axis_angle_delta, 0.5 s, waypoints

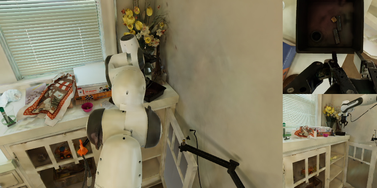R 635 -534 130, 11 -33 -94, -98 -18 -5, 36. Camera -123 -2 718, 67 -46 -58, -57 -82 0

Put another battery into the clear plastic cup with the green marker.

position: 0.8 -0.5 0.3; rotation: -0.33 -0.89 0.32 1.5; gripper: 3.6
